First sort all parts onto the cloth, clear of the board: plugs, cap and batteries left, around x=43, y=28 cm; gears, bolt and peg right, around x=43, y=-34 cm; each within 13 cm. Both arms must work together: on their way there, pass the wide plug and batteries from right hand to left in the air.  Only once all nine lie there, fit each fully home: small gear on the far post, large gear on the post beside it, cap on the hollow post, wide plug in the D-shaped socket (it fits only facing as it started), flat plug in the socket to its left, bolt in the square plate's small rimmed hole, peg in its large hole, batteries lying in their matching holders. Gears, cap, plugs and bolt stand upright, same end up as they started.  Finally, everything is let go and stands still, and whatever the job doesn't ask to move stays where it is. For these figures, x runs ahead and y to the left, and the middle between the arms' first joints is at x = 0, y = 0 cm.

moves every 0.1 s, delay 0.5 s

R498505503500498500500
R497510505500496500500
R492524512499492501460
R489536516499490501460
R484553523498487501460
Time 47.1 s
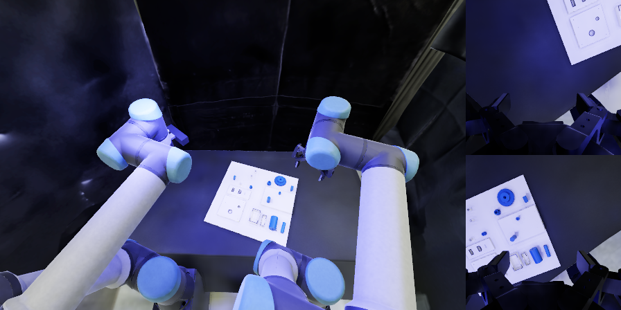C548 R565652367503600502574499433085 L439652369501600503573502432085

R482562525499486501460
R481571526498485501475
R482573524498486501485
R484574521498488501494
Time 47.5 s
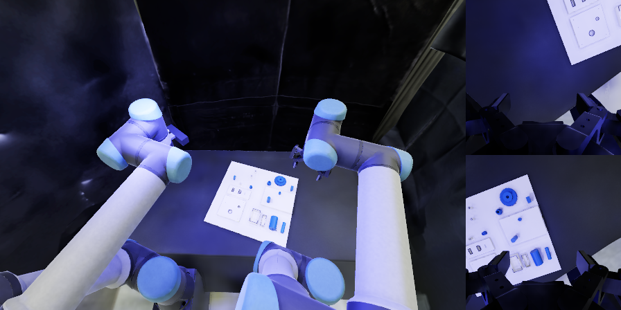C548 R562659371502600502579500439069 L439652369501600503573502432085

R486574517498489501500
R490566511499491501500
R493558506499493501500
R496539501499497501500
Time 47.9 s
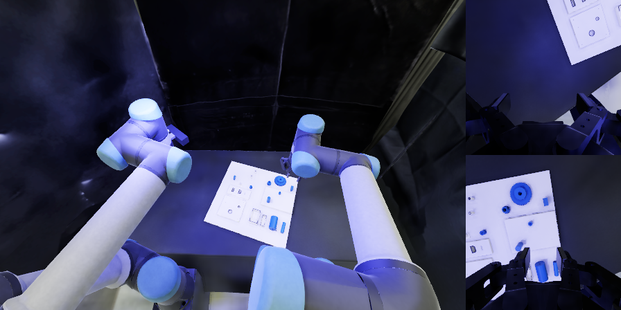C548 R556682381501600501589500454029 L439652369501600503573502432085

R497528499
R498513497
R499507497
R499502497
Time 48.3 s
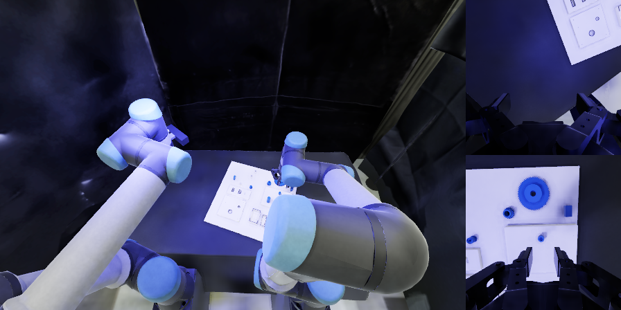C548 R553706387500600501594500465029 L439652369501600503573502432085

R499502497
R499502497
R499502497
R499501498
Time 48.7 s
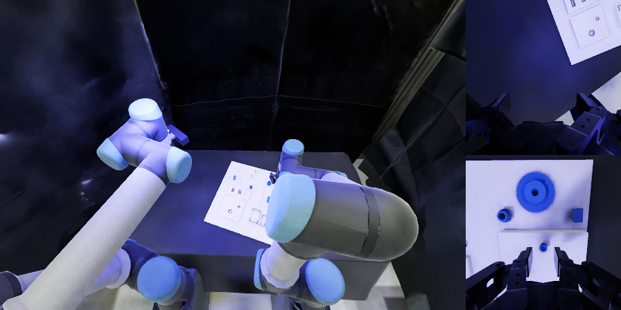C548 R552713387500600500594500466029 L439652369501600503573502432085

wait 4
R500507500 L504503503500499500500
R500514501 L509506507500498500500
R500520501 L522515516500495500500
R500520501 L531522522499494500500
R500514500 L543532531499492500460
R500508500 L549537535498492500460
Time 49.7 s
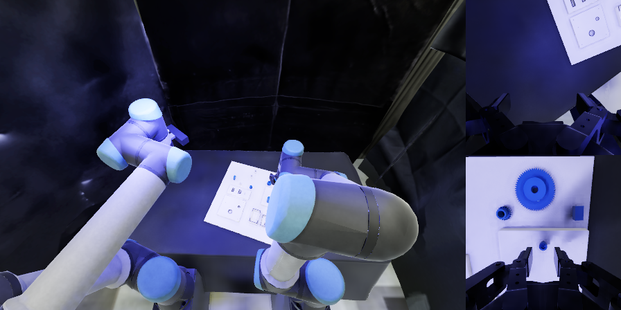C548 R552713386500600500594500466029 L439652370501600503573502432085

R500503500 L554543538499491500460
L554544538499492501460
R500500501500499499471 L553546538499492501474
R500499501500499499471 L553547537498492500483
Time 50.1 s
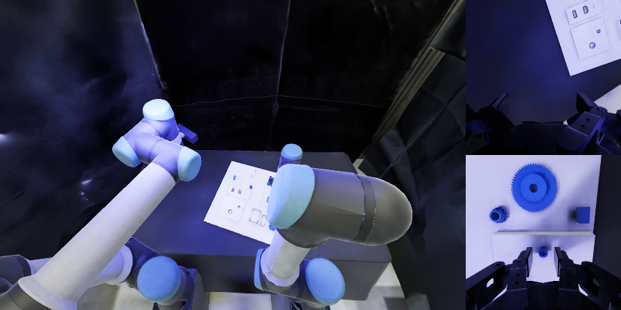C548 R552720387500600500594500466029 L449659378501600503578501437084

R500498501500500500472 L551550536499492500493
R501498501500500500487 L550551535499492500500
R501492501500500500488 L546555533499492500500
R501487502500500500488 L543557531499492500500
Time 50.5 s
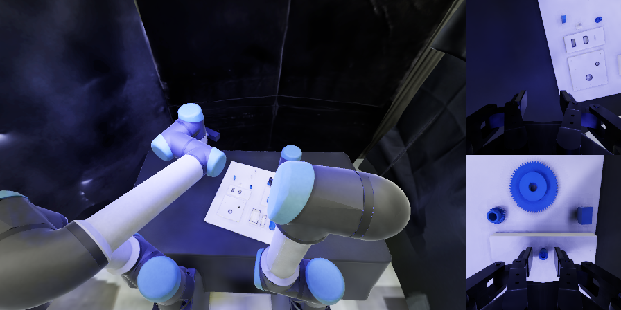C548 R552721387500600500594500466029 L468674392500600502584501446033

R503479502501500500488 L533556523499494500500
R507476502 L524551516500495500500
R528477499 L512537507
R547481498 L507526503
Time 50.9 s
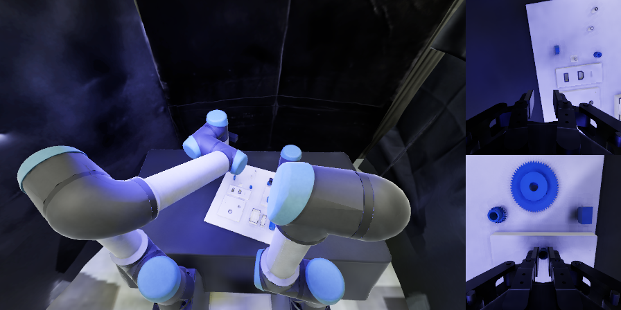C548 R552720387500600499594500467012 L486693406500600501589500455026

R567492495 L502513499
R574500494 L501507499
R569511494 L500502498
R558517495 L500502498
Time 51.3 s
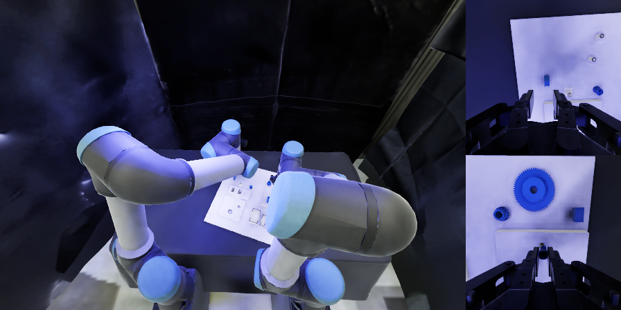C548 R555712386500600500594500467012 L496711413500600501592500462026

R535519497 L500502498
R521517498 L500502498
R506510500
R503505500
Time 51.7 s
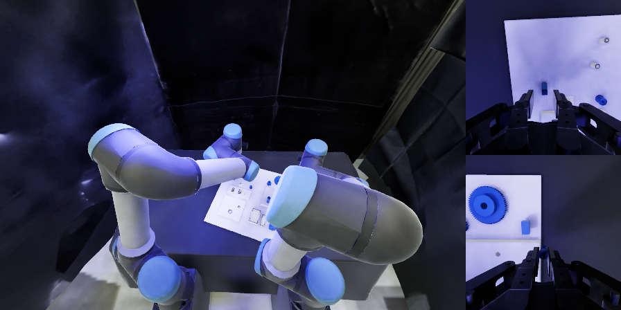C548 R580712385500600500594500467012 L496714413501600501592500462026

hold
hold
hold
R501504500 L500507500499499500500
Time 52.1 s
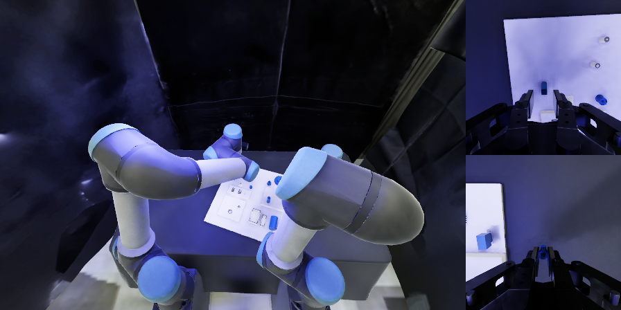C548 R589718384500600500594500467012 L496714413500600501592500462026

R501509500 L501514500499498500500
R501510500 L501519500
R500508500 L500519501
R500504500500501500514 L500513501
R500503499499501500514 L500507501
R499496499500501500514
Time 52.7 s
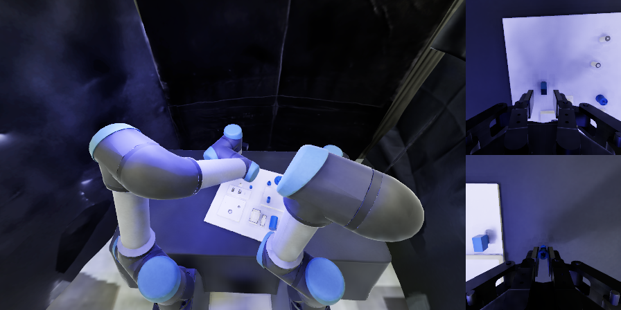C548 R589720384500600500594500467012 L496717413500600500593500463026

R498491499500500500507
R486483499 L499499500500499500473
R475480498 L499498500500499500473
R456479496500500500507 L499498500500499500474
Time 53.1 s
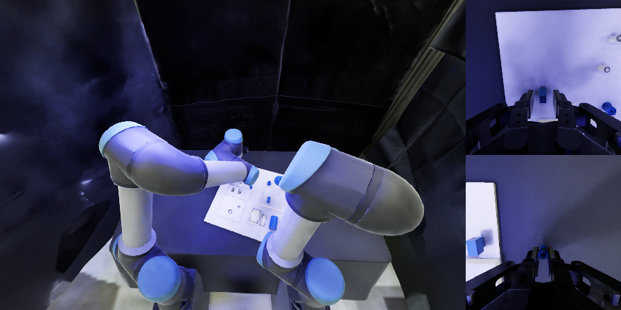C548 R589721384500600500594500466019 L497722413500600500593500463026

R445481493500500500507 L500497501500500500490
R434485492500500500506 L499491500501500500491
R432488491 L497485500501500500491
R433492491 L483476498501500500491
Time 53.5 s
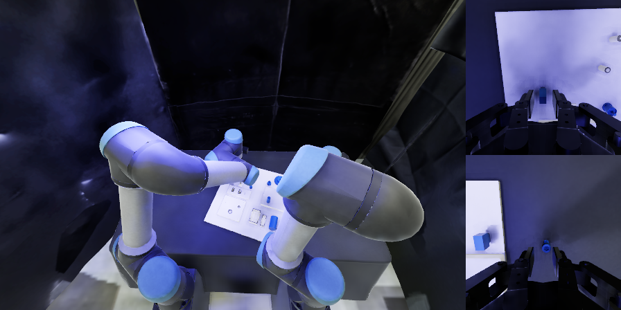C548 R585717383500600500594500466026 L496722413500600499593500464010

R434494491 L470471496
R444497493 L448474493
R452499494 L435481491500499499491
R470501496 L425493489
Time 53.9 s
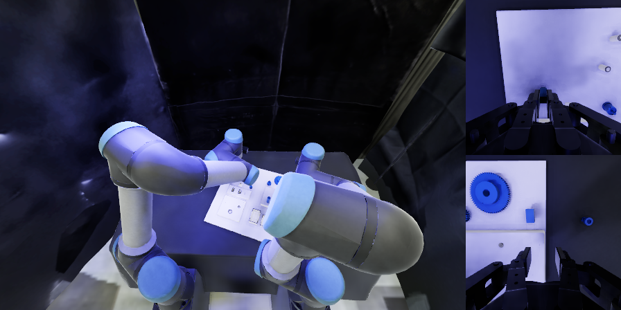C548 R563711380500600500594500466032 L496720412500600500593500464009

R480502498 L426500488500498500491
R492501500 L436511489
R496500501 L447516492
L469517496
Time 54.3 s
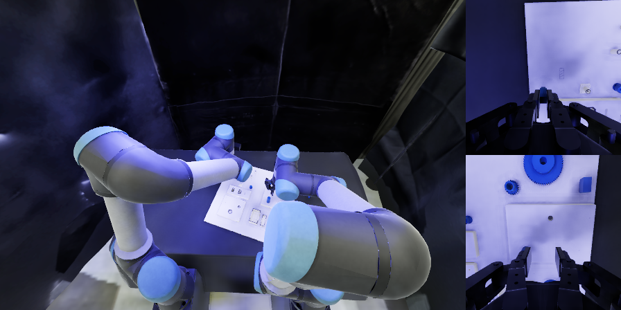C548 R542710377500600500594500466032 L480712409500600499593500464009

L483514498
L495508500
L496503501
hold
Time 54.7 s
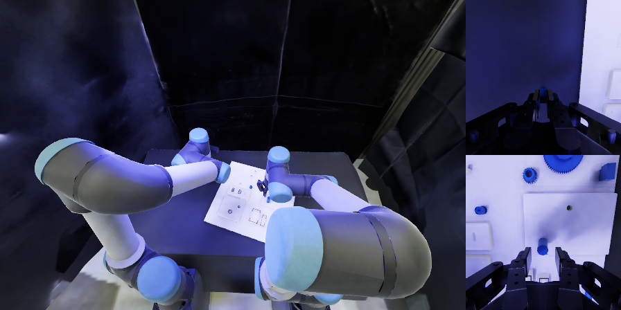C548 R537711376500600500594500466032 L457715405500600499594500465009

hold
hold
hold
hold
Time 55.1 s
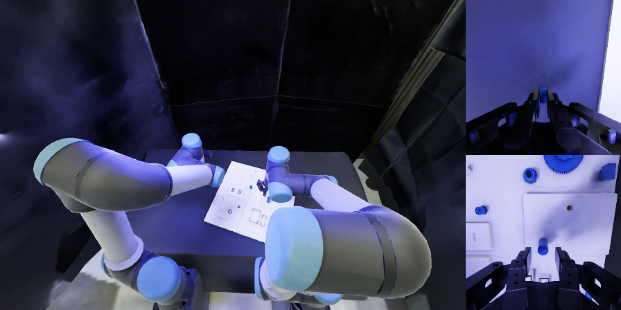C548 R537711377500600500594500466032 L453719404500600499594500465009

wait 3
R500507500
R500514500
R500520499 L500504500
R500521499 L500509500
R500515499 L500510500
R500509499 L500509499
R499503498 L500505498500500500514
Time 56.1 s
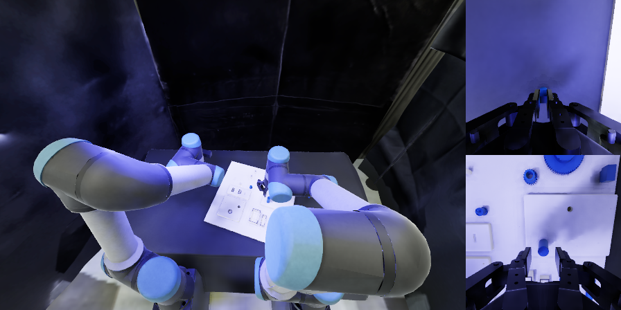C548 R537713377500600500594500466032 L452719404500600499594500465009

R499503498 L500504498500500500514
R500501498500500500468 L500497498500500500514
R500500498500500500468 L500491498500500500505
R500499498500500500469 L512482497
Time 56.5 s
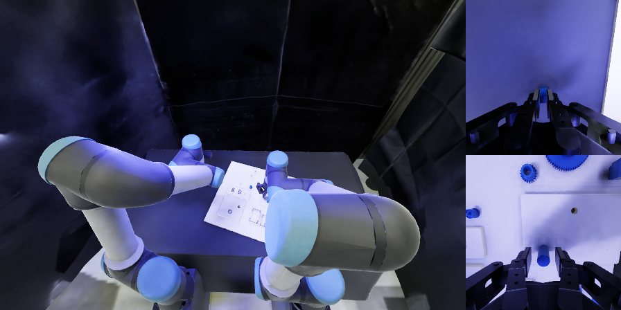C548 R537718377500600500594500466032 L452722405500600500594500465009

R500499498499500500484 L525477497
R500494499499500500485 L546478495500500500507
R500489500500500500485 L558481494500500500507
R502483500500500500485 L569487492500500500507
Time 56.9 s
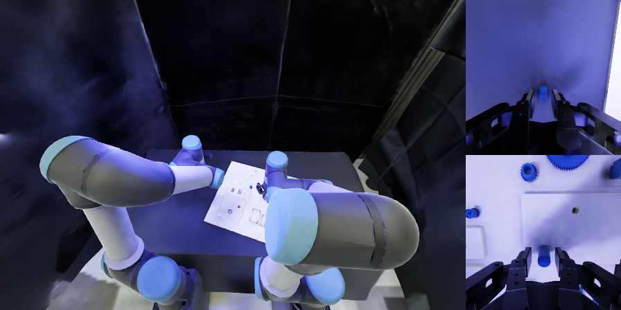C548 R537718377500600500594500466017 L452721405500600500594500465023

R504480500 L570490492
R522480497 L572495491
R538482495 L572497492
R559488492 L570502491
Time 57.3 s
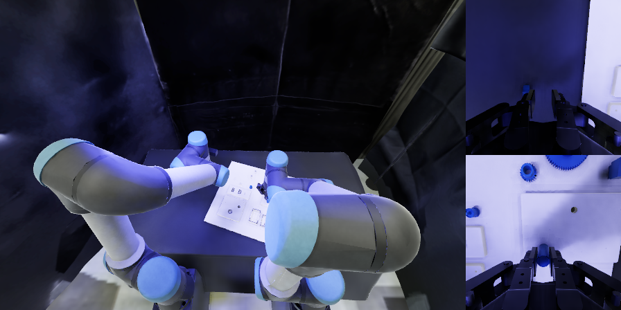C548 R537716377500600500594500466015 L466714403500600499594500466029

R568493490 L568505491
R575499488 L558509492
R575502488 L549511494
R574508488 L530512496
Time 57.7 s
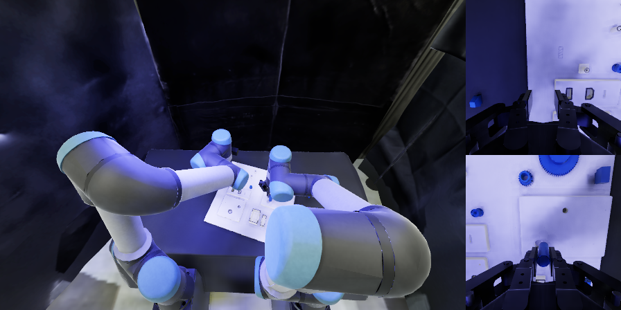C548 R543709376500600500594500466015 L491712401500600500594500466030

R572511489 L519511496
R562515490 L507507497
R552516491 L504503498
R532516494 L502500499
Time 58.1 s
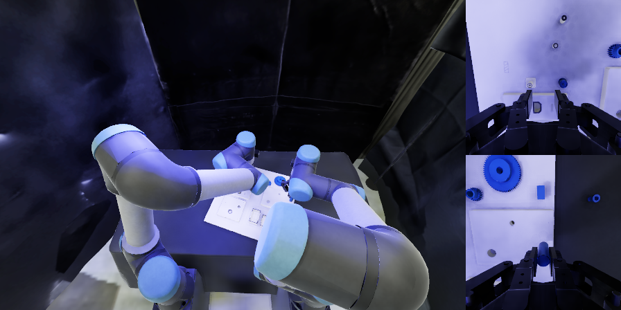C548 R569707373500600500594500466015 L513714399500600500594500466030

R518515496 L502500499
R505509498 L501501499
R502504498 L501501499
hold
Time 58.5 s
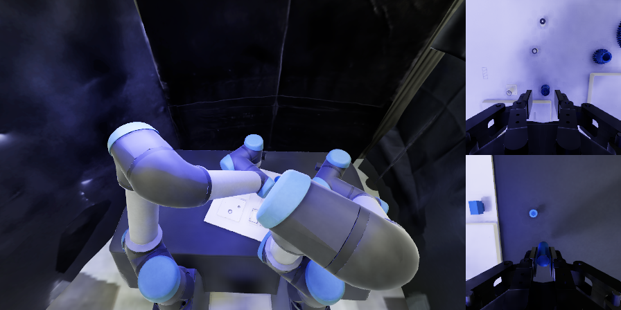C548 R595712370500600500594500466015 L517717399500600500594500466030

hold
hold
hold
hold
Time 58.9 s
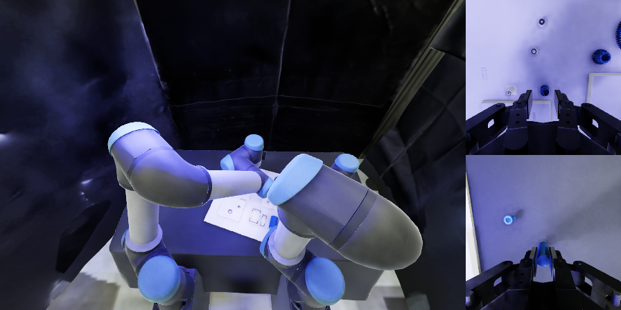C548 R598715370500600500594500466015 L517717398500600500594500466030

hold
R500505500 L500505499
R500509500 L500511499
R500511500 L500515499
R499508500 L500515500
R499505500500500500514 L500511500
R499503500500500500514 L499507500
R500495500500500500514 L499503499
R500489500500500500507
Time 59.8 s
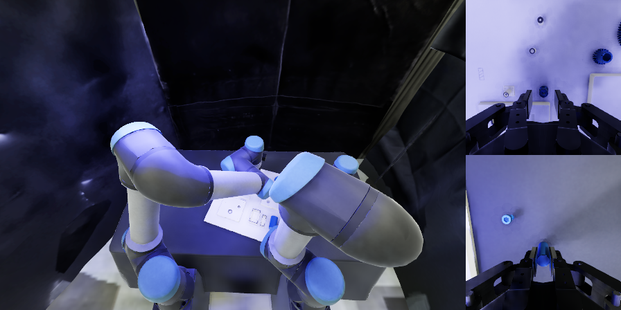C548 R598718369500600500594500466015 L517720398500600500594500466030

R494480506496500502500 L499500500500500499470
R487476513492499503500 L499499500500500499470
R472478530484499506500 L499498500500500500471
R462484542480498507500 L499497500501500500487
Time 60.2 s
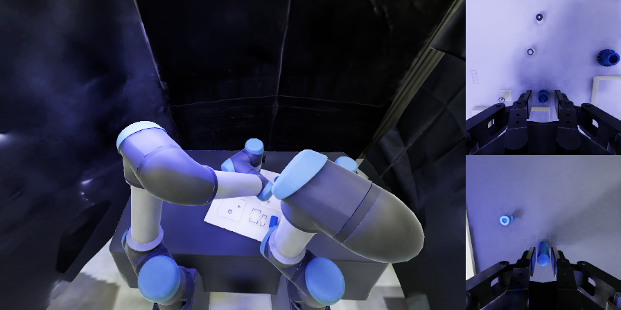C548 R597718369500600500594500466029 L517723398500600500594500466030

R453495552476498508500 L498492500501500500488
R451501553476498508500 L497486501501500499488
R457510546478499507500 L485477500500500500488
R464513538481499507500 L473472500
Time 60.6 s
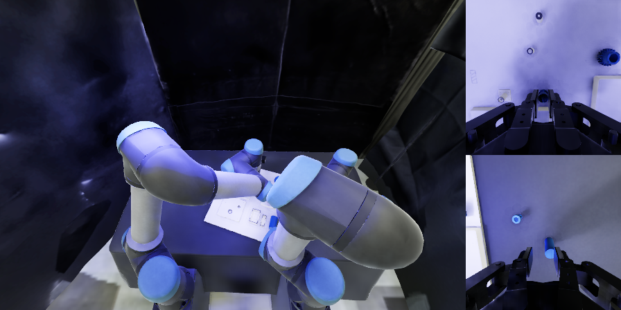C548 R593711373497599491594500466029 L517723398500600499594500466012

R479515523488499504500 L452473499
R487514513493499503500 L439478499
R496509504 L427486498
R498504502 L426491498
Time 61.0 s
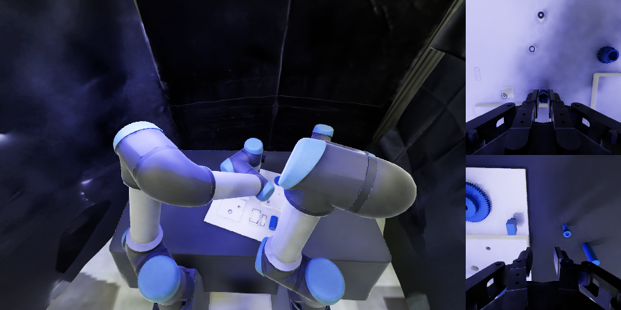C548 R574711393487590459595500469029 L514718397500600500594500465012

L424498497
L425501497
L427506497
L428509498
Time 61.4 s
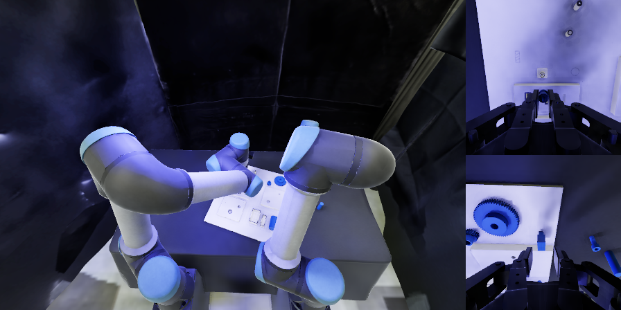C548 R570715397484585451595500469029 L496712397500600500594500465012

L439514498
L449516498
L470515499
L482514500
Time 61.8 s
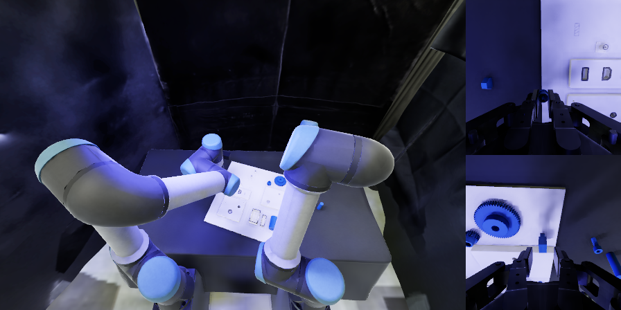C548 R570715397484585451595500470029 L469713395500600499594500465012

L494508500
L496503500
L498500500
hold
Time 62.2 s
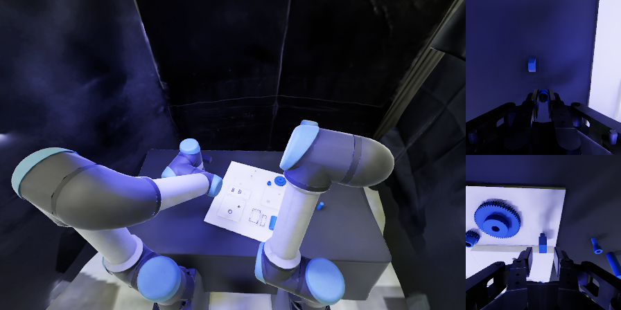C548 R570715398484585451595500470029 L450718394500600500594500465012

hold
hold
hold
hold
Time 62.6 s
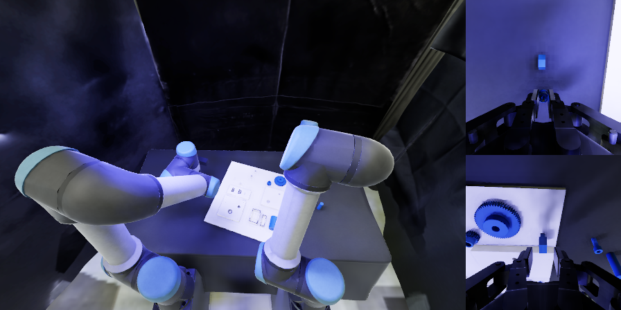C548 R570715398484585451595500470029 L448720394500600500594500465012

hold
R500506500 L500503500
R500513501 L500508500
R500518500 L500510500
R499519500 L500509499
R499513499 L500505499500500500514
R499508499 L500503499500500500514
R500503498 L500496500500500500514
R500502498 L501491500500500500506
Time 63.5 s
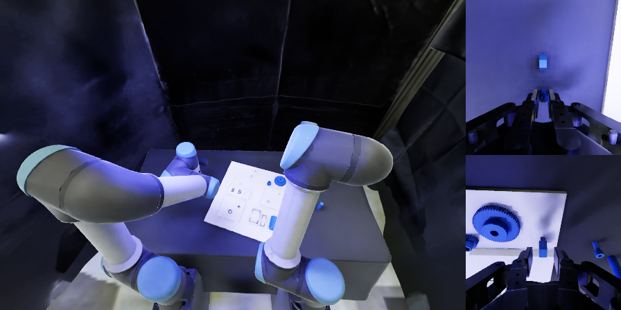C548 R570719398484586451595500470029 L448722394500600500594500465012

R500500499499500500471 L509483499503508496500
R500499499499500500471 L517478498506517493500
R500499499500500500472 L532472496509527488500
R500499499500500500487 L541469495511532487500
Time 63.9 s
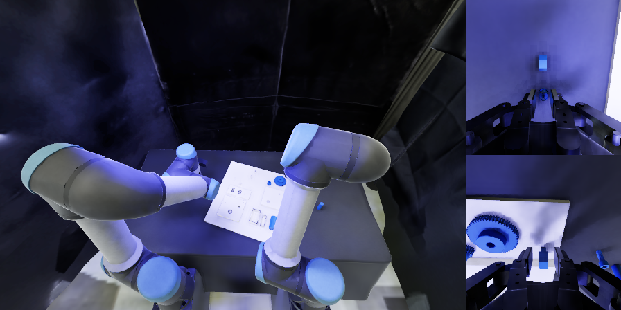C548 R570722398484586451595500470029 L448723394500600500594500465026

R499493499500500500489 L549469493512536485500
R497487499500501500489 L551470492513536485500
R484478499501509500489 L552474492512536485500
R472473498501516500490 L551476492512536485500
